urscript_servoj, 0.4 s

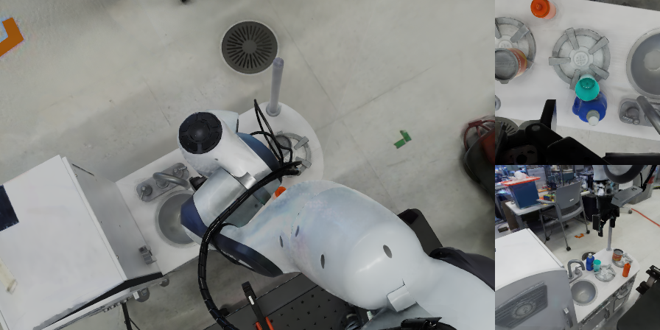R joints -5 42 12 -108 -20 144 11, 599 73 329, -6 -6 -100, -18 98 -4, 88. Camera 434 110 1351, 16 -8 -98, -45 -89 0
servoj([-0.0799, 0.7246, 0.2112, -1.8855, -0.3485, 2.5114, 0.1971])
rq_move(2)

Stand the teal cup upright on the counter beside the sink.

servoj([-0.0684, 1.1876, 0.1993, -1.3855, -0.3449, 2.4556, 0.0739])
rq_move(0)
